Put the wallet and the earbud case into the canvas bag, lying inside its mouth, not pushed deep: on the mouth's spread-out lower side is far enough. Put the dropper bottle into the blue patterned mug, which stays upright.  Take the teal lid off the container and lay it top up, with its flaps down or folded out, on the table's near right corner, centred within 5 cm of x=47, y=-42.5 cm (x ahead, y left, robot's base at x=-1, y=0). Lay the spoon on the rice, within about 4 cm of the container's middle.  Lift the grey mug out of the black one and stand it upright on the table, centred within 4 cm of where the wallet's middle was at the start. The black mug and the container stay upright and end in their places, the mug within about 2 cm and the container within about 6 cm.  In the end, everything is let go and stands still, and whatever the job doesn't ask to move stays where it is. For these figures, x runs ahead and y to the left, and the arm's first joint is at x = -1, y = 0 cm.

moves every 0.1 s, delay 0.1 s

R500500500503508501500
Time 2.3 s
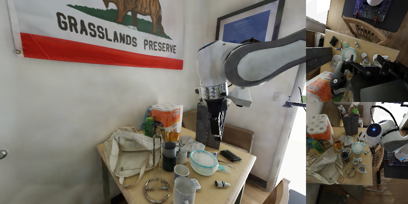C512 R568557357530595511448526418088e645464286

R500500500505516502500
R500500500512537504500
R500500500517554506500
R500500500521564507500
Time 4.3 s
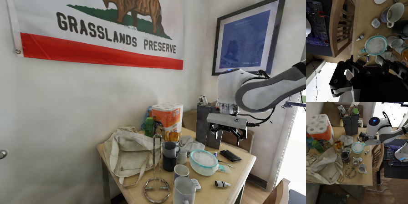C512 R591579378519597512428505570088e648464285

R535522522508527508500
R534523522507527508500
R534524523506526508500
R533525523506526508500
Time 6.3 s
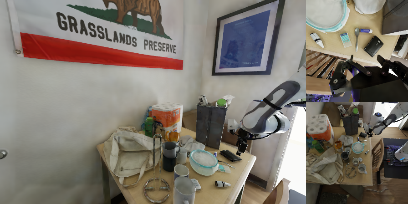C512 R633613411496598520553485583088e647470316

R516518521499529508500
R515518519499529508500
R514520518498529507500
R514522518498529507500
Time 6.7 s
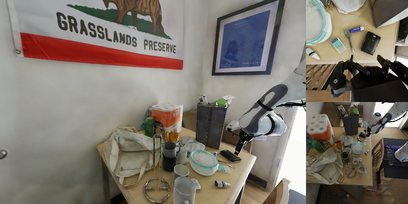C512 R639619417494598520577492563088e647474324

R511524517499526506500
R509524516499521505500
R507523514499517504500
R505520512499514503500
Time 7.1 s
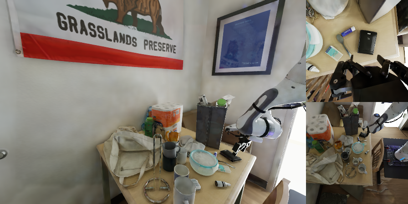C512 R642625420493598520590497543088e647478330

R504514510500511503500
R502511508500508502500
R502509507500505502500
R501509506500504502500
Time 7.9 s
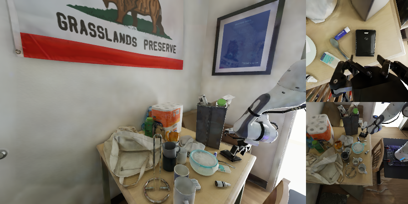C512 R644632423494598520594499534088e646483336

R499503504
R499501504
R499500503
R499500503
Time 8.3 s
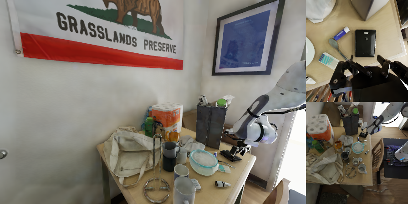C512 R644633423494598520594499533088e646484337

R499501502
R499501502
hold
hold
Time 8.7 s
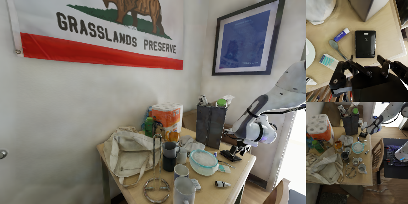C512 R643633424493598521595499532088e646484338

hold
hold
hold
hold
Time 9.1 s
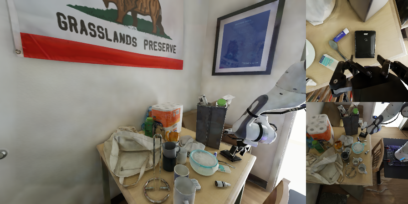C512 R643633424493598521595500532088e647484338

hold
R501503501502500501500
R502507503505500502500
R503512502505499502500
R505516500503498501500
R505517498
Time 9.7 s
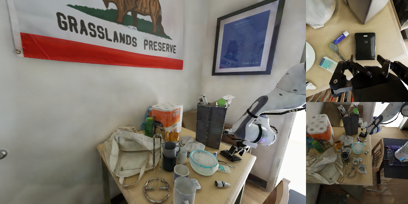C512 R643634426492596525595501530088e649485339

R502516499
R500515502
R499515503
R500514504
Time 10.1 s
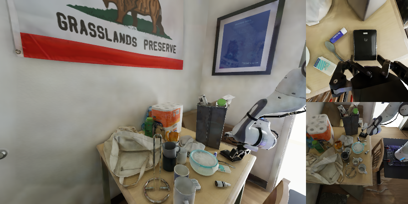C512 R644639425491596525595501530088e652488343

R501512503
R502510503
R501507502
R500506501
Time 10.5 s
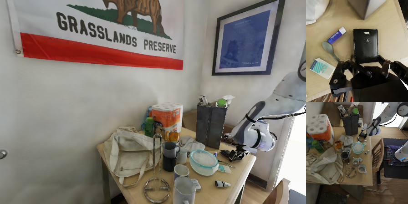C512 R644642426491596526595501530088e652491345

R500504500
R501503500500497499460
R501502500500497499460
R500503498500497499460
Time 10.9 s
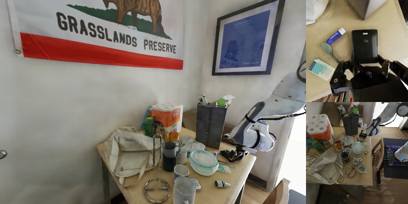C512 R644643427491596526595500530084e652491346

R500503497499498500460
R500504497499499500460
R500504497499499500460
R500503497
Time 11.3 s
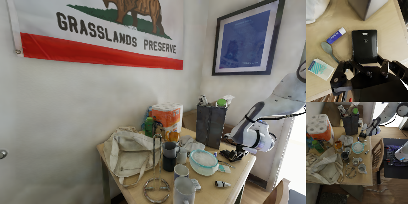C512 R644643427491596527595500532083e652491346

R500503497
R500503497
R500503497
R500493495
R501483494
R501470492
R502456490
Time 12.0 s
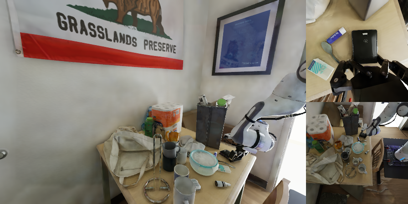C512 R644643426491596526595500532083e652491345

R502456492
R501460494
R500468495
R501475496
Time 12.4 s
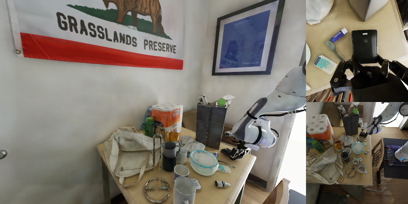C512 R644637425490596525594501533083e651487342

R501479498
R501480499
R500481500
R499484501
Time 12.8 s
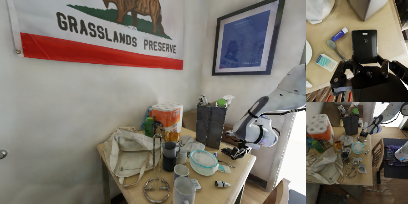C512 R645635424491597525594500533083e651485340

R499489501
R500495500
hold
R501503501
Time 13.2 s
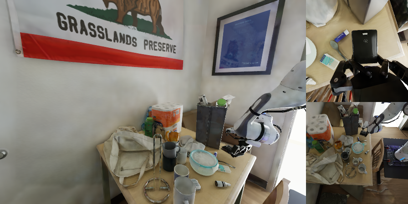C512 R644631424491596526595500533083e650483337

R501503502
R500503502
R500503503
R500503502
R500503503
R500503503
R500503503
R500502503
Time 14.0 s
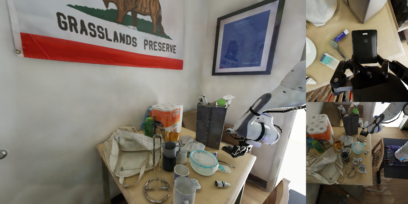C512 R645631423491596525595500532083e650483337

R500501504
R500500504
R500500503
hold
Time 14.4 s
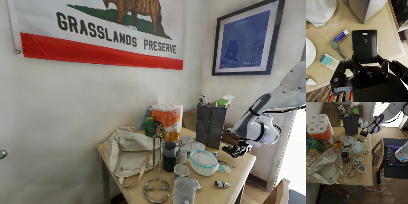C512 R644632424491596526595500532083e650483337

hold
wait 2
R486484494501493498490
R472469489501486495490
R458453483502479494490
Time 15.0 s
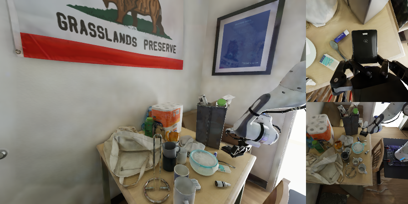C512 R643631425491596526594499534083e649482336

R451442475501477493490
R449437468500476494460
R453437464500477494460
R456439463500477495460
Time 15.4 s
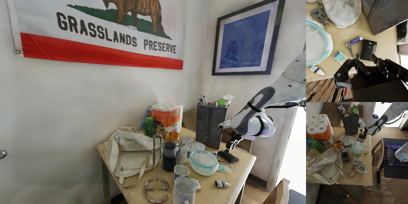C512 R627617423492596527582491556051e643476326

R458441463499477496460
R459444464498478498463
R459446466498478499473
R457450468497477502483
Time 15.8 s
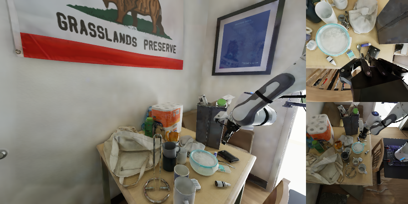C512 R612600417489596525568489573013e644469311

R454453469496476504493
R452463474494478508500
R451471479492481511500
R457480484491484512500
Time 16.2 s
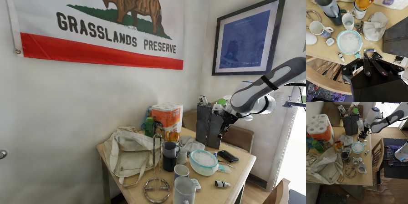C512 R598587410480596519551494586000e646466302

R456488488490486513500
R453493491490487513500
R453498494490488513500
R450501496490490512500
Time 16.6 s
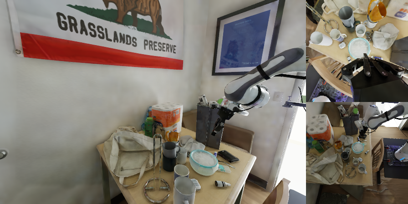C512 R586582406467594507540507592000e645466302

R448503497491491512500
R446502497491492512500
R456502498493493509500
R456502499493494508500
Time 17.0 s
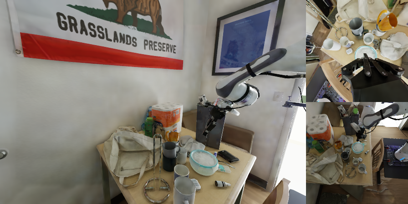C512 R572582404456590497531519593000e641468308

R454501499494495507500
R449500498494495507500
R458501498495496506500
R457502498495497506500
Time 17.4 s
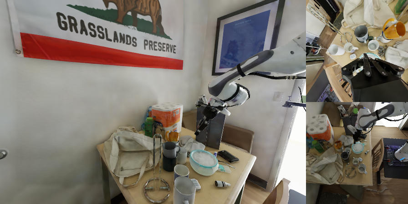C512 R559581404452587490526525593000e637471313

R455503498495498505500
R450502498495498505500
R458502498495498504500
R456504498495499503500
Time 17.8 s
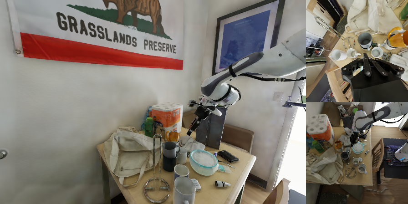C512 R547581403449585487522528593000e633473317

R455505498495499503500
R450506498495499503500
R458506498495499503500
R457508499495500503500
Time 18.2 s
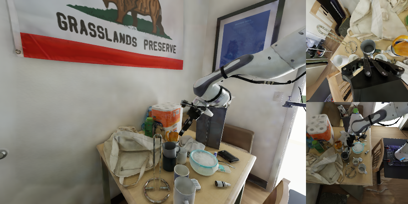C512 R537582403448584485520530593000e629476320

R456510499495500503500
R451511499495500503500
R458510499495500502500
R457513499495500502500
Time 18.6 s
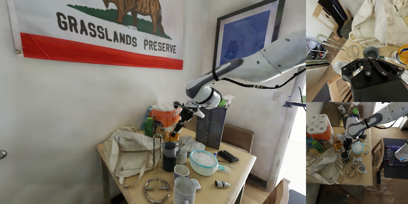C512 R524584402446582482518533593000e623481325

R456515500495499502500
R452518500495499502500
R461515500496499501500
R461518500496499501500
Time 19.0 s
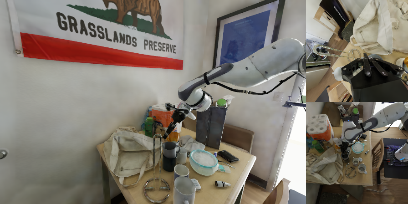C512 R512587402445581479517535592000e617487329

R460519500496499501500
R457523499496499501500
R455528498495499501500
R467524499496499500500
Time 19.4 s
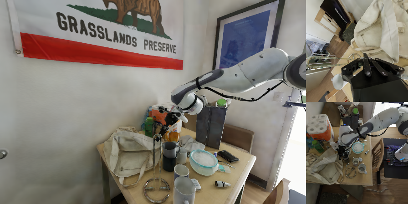C512 R501592402444580477516537592000e611494333

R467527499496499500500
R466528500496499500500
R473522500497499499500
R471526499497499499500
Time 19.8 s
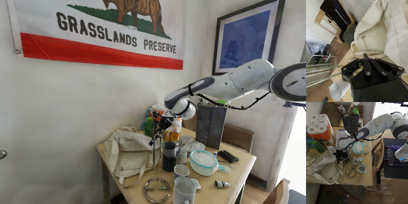C512 R492599401443579475515539591000e606503336

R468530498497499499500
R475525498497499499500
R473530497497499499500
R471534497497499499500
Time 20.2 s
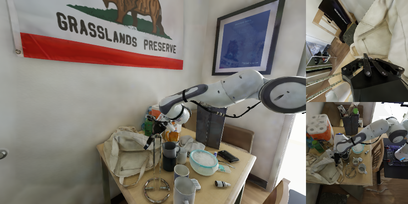C512 R485605401444578474514540590000e601512338

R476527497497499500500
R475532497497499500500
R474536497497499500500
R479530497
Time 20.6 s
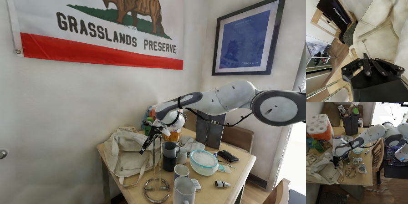C512 R478613400443578472514542590000e597522339

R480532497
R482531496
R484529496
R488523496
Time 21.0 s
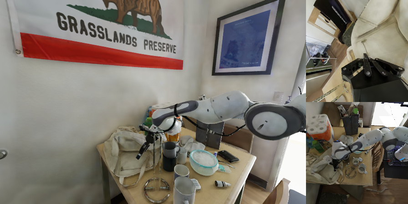C512 R473621400443577471513543589000e594532340

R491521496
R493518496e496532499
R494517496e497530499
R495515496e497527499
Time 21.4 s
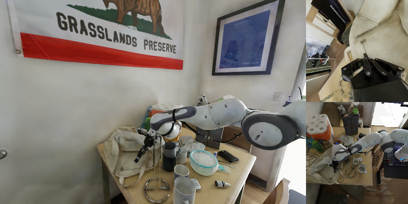C512 R471627400443577472513543589000e592539340

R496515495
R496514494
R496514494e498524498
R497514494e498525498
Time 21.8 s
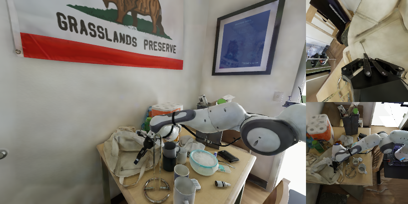C512 R470630400443577472513543589000e592544340

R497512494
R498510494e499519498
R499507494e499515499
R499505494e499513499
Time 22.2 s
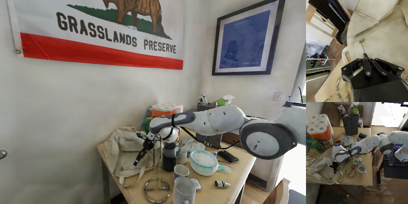C512 R470632400443577472513543589000e592547340

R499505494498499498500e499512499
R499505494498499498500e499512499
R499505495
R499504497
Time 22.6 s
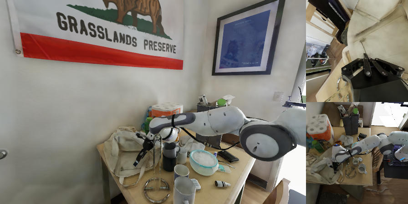C512 R470632399444577470513544589000e592548339

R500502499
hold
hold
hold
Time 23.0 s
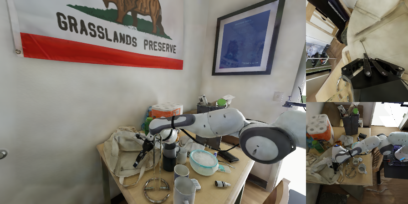C512 R469633398444577470513544589000e591550339

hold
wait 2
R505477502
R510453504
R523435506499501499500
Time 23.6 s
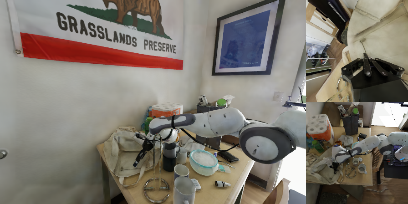C512 R469631399444577470513544589000e592548339

R537425504499501498500
R551431501498502496500
R560440496498502495500
R564453492498503494500
